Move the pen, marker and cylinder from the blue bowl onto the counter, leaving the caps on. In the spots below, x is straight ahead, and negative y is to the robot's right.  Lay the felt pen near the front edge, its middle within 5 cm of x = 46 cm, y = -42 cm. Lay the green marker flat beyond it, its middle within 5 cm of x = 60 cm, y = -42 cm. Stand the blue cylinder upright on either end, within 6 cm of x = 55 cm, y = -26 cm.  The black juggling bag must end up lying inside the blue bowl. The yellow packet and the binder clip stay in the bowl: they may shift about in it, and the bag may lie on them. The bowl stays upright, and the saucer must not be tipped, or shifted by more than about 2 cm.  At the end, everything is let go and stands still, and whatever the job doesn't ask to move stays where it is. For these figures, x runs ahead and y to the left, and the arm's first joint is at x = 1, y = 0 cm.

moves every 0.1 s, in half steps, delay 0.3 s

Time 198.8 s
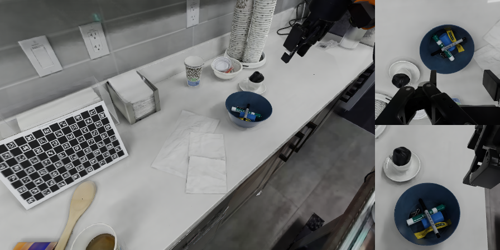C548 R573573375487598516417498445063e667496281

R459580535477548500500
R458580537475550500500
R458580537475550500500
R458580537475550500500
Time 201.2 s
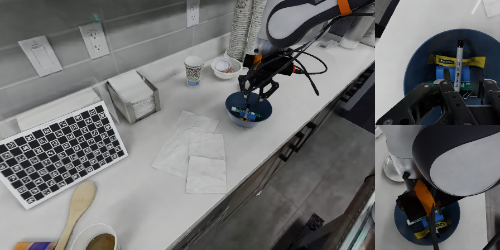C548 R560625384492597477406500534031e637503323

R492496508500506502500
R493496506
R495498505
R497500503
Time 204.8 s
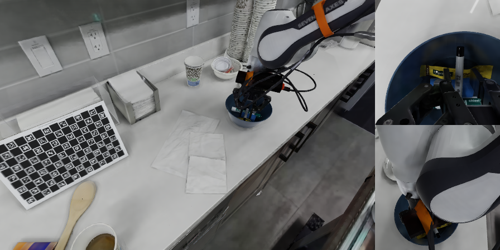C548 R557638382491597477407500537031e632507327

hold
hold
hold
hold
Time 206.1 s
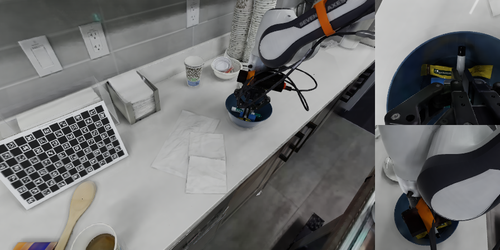C548 R558637382490597477407499536010e633507327

R500482500
R500452500
R500420500
R500402500
R502396501
R506424500
R508454500
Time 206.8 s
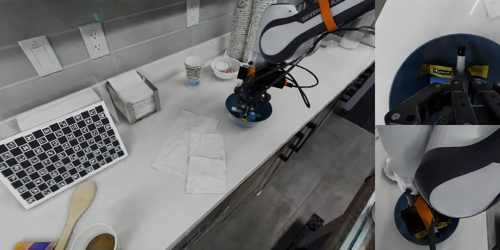C548 R557633382490597476406499535010e634506326

R508480500
R506492500499504496490
R506496500499504496490
R504496501
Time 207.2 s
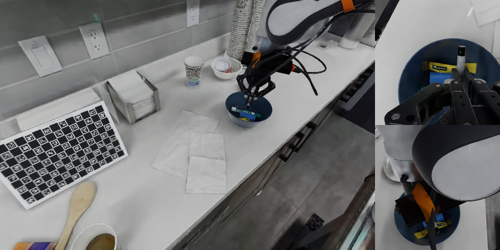C548 R557622382489597477406498534010e637503321

R502494501
R503494503
R503496503
R503496503
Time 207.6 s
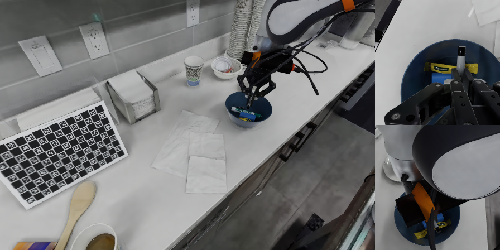C548 R557622382490597476406499535010e637503321

hold
hold
hold
hold
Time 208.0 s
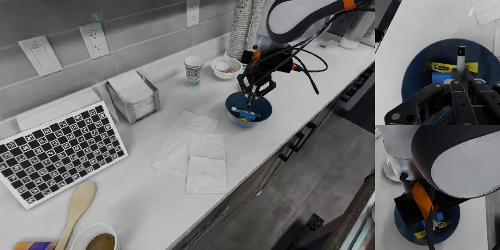C548 R557621382490597476407499536010e637503321

hold
R526496512
R552492526503500497490
R557490531
R570492534
R579494534504496501490
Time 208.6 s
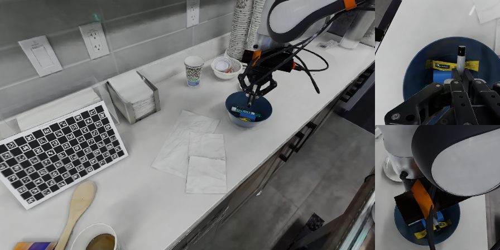C548 R559621383491597477407500536010e637502321

R587498536504494501490
R592500537504494501490
R592502537506494500490
R589502535506494500490
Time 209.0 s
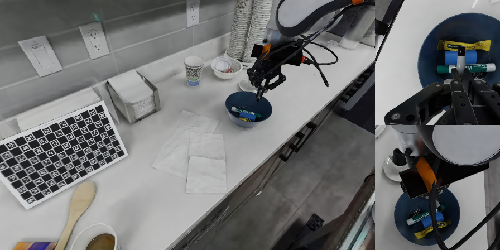C548 R568619390492597479408501538010e640501320

R587502536506494500490
R587504536507494502490
R586504538507494502490
R586506540507494502490
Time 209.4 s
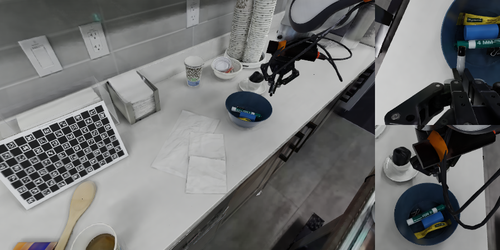C548 R582619397494598481408502539010e644500320

R584506541507492502490
R582506541509492502490
R583506543509492502490
R583506543509494502490
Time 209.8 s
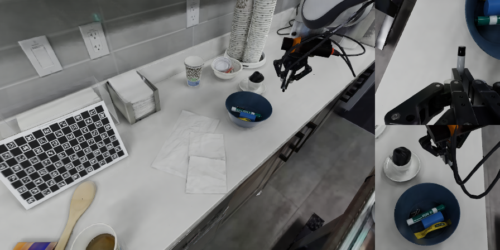C548 R596619404495598483408502539010e647500319

R582508546509494502490
R582508547511494501490
R581508550511492501490
R579508552511492501490
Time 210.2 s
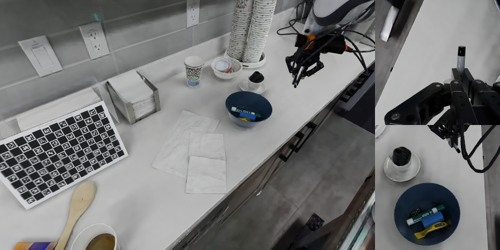C548 R609618410496599485408502539010e649500320

R579508552511492501490
R580508556511494501490
R579508559511494501490
R580510563511492501490
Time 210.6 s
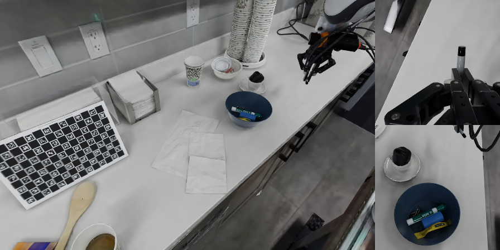C548 R622618416497599487408502539010e651500321

R578512565511492501490
R579516567508492500490
R579520567508492500490
R579524569510492500490
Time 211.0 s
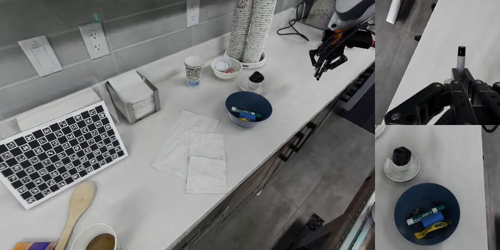C548 R635617422497600490408501539010e654500322

R579526569510492500490
R577538567510492500490
R574550566510492498490
R562570559510492498490
